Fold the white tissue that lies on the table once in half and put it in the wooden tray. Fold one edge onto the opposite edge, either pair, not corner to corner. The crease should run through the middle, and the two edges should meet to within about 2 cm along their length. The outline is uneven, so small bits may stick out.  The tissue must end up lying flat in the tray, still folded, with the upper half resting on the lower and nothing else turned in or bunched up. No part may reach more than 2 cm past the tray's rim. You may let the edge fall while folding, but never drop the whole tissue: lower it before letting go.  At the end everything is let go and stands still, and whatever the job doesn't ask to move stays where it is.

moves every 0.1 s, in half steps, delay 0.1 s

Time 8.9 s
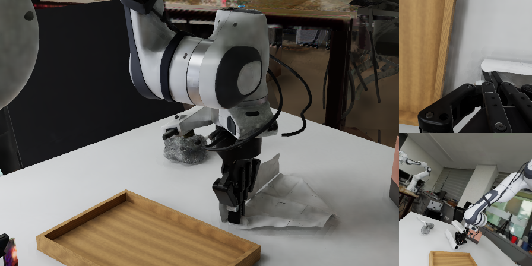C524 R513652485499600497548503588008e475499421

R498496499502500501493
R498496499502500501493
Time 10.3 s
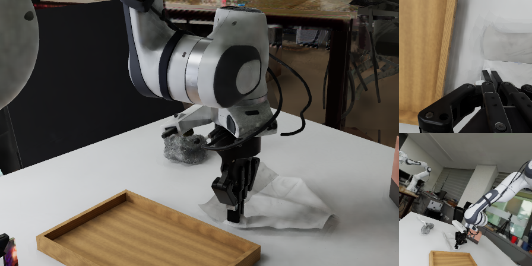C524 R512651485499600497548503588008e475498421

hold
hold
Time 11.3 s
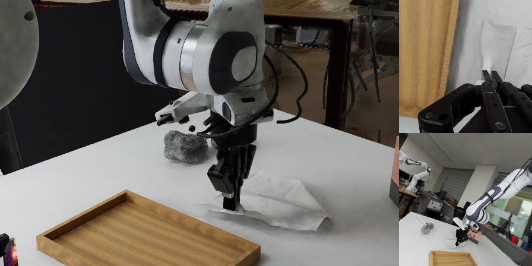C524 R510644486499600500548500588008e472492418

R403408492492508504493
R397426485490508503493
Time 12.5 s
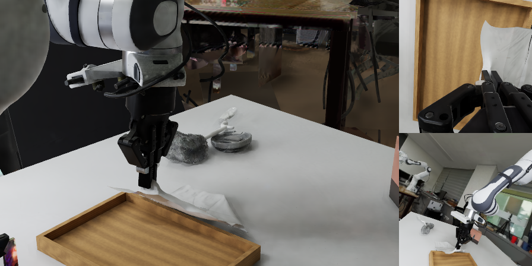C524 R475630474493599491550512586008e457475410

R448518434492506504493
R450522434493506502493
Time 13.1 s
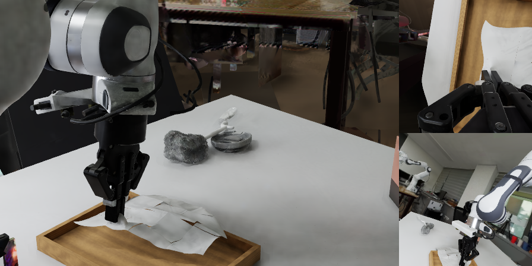C524 R464637459490598484549519585008e455474409

R453514449495506502493
R461510456496504500493
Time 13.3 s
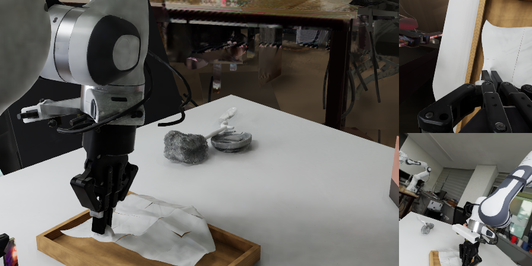C524 R460639454488598482549521584008e454474409

R465506462496504500493
R471504468
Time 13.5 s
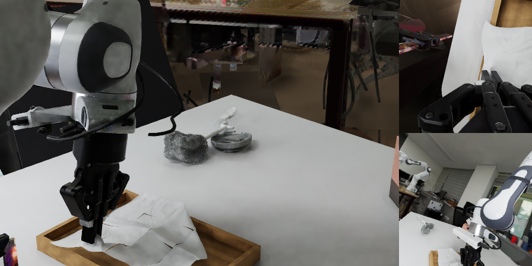C524 R457640450487597481549523584008e454474409

R479500482
R484498486499504497493
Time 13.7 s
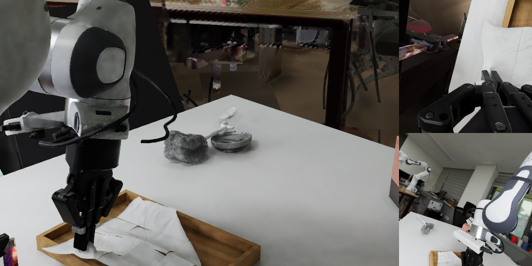C524 R455641447487597480549524584008e453474409

R485496488
R486496491499504497493
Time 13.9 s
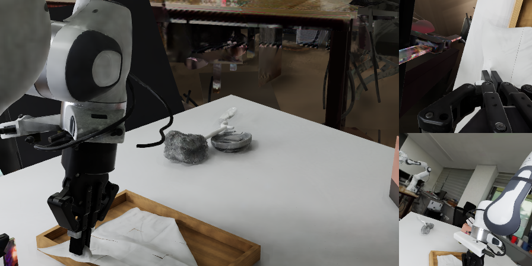C524 R454641445486597479549525584008e453474410

R484494492
R486494493498506499493
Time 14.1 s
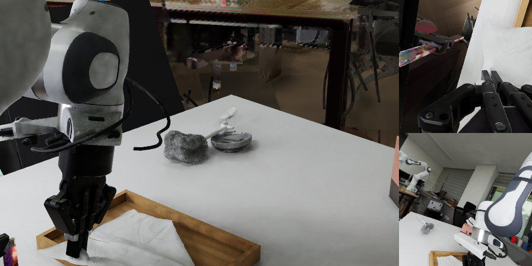C524 R453642444486597479549525584008e453474410

R486494493498506499493
R488494493
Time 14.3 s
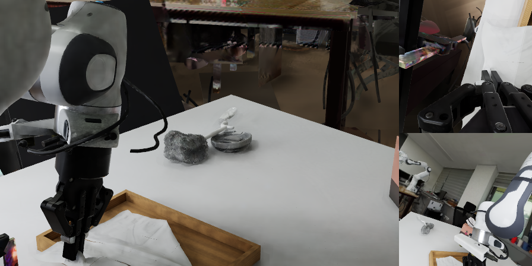C524 R452642443486597478549526583008e453474410

R492494497
R495492502
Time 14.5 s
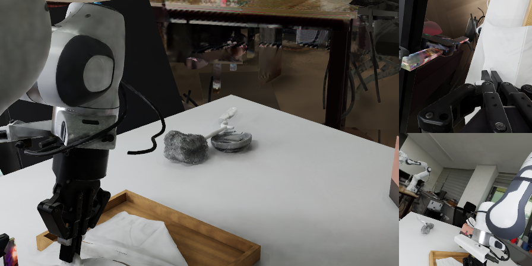C524 R451642442485596478549527583008e453474410

R498492506
R499492508
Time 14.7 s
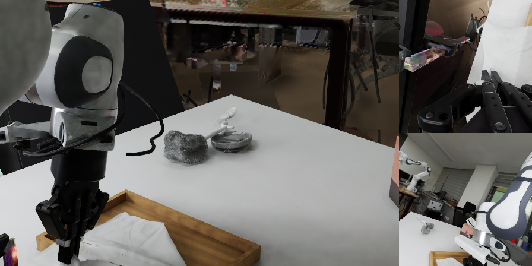C524 R450642441485596478549527583008e453474410

R499492508
R499492508
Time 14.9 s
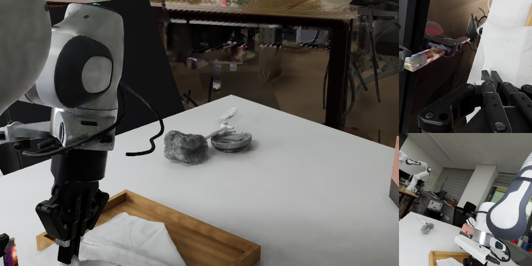C524 R450642441485596478549527583008e453474410

R500492506
R498494506
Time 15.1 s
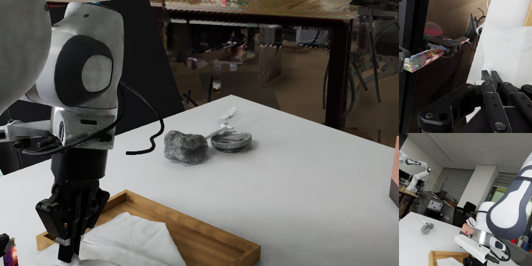C524 R451642442485596478550526583008e452474409

R499496502
hold
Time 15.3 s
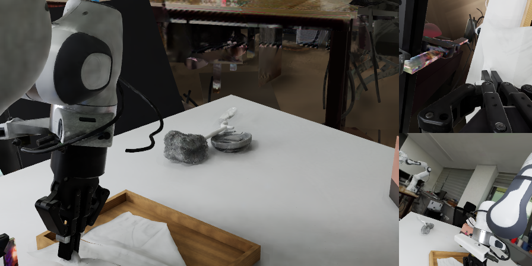C524 R450641443486597479551526582008e452474409

hold
R503502497
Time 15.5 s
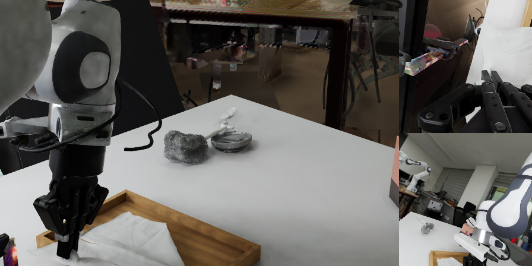C524 R450641443486597479551525582008e452474409

R503502497
hold
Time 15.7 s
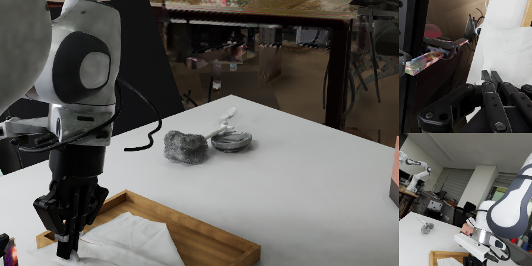C524 R450641442486597479551526582008e452474409

hold
hold
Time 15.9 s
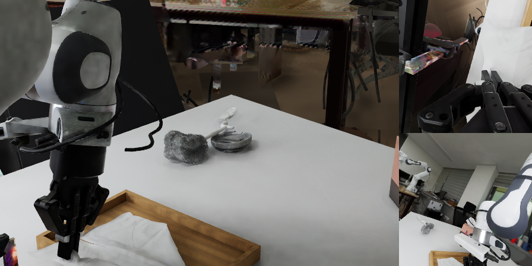C524 R450641442486597479551526582008e452473409

hold
R508480512496498500493
R520460522493496502493
R533434542490498503493
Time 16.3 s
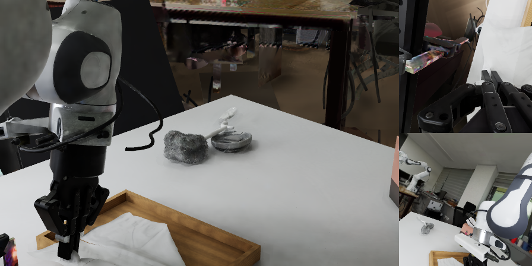C524 R451640442486596478551526582008e451473408

R544416561490498505493
R556414574489498507493
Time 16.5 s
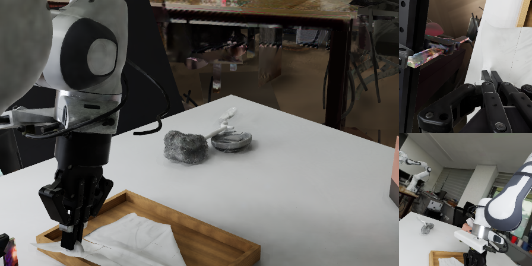C524 R452636445485596475551529581008e451471406

R562420580486500508493
R568444583486500508493
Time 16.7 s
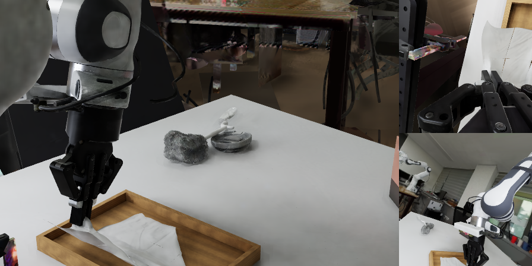C524 R455629450483595473552532579008e451469404

R574466583486500508493
R564488568489498507493
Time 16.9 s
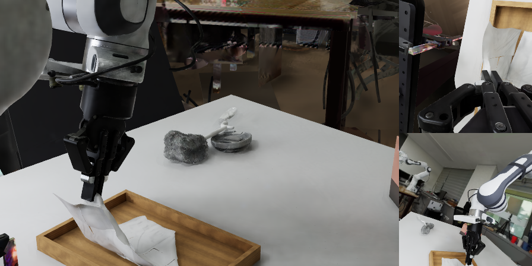C524 R459623456480594471552535578008e452469403

R564512568487500506493
R565530571486500508493
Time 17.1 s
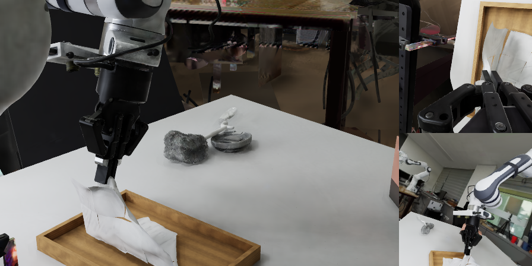C524 R463620461478593469553537576008e453470404

R559538565486500508493
R562552568486500508493
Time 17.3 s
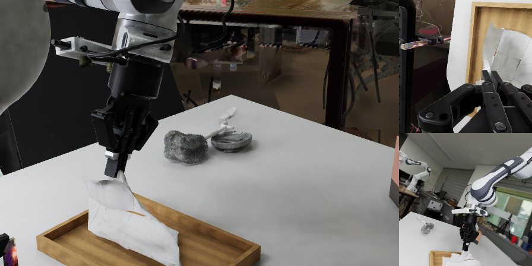C524 R466620465477592467553540575008e455473407

R564564570486500508493
R558564562489500507493
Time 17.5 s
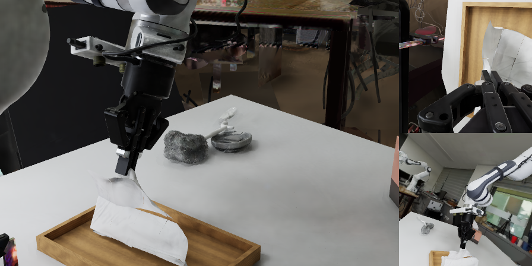C524 R469622469475590465553543573008e458477411

R555572559492500505493
R550574550494500504493
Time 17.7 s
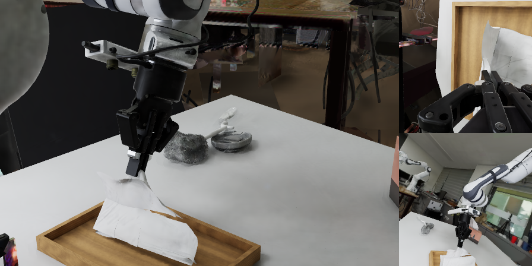C524 R473625473473589464554545571008e460482415

R544570544
R537564537
